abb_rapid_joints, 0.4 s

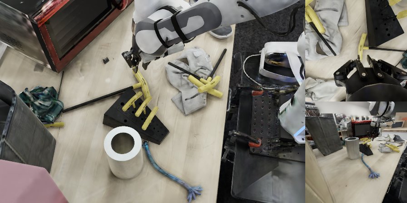R joints 52 20 -57 -128 37 140 18, 562 -25 68, 12 11 -99, 76 64 16, 32. Camera 393 650 1026, 9 -50 -86, -98 -18 -1
MoveAbsJ [52.5,20.2,-57.1,-128.5,37.4,140.5,17.7], vmax, fine, tool0;
g_MoveTo 32.5;

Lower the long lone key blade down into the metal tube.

MoveAbsJ [47.6,25.2,-51.0,-128.4,44.6,143.4,12.7], vmax, fine, tool0;
g_MoveTo 32.3;
